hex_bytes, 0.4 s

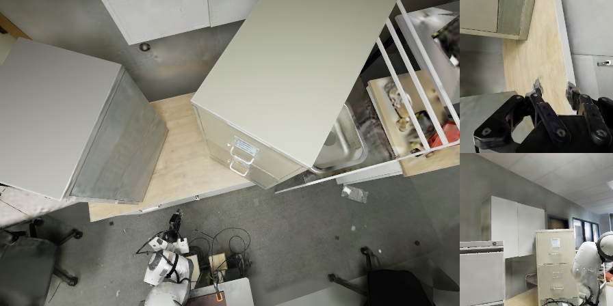R -247 1274 -26, 21 47 85, -4 88 -48, 40. Camera 1385, 1 97 23, 100 -1 0

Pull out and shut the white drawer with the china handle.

3DEB4C773814707768866
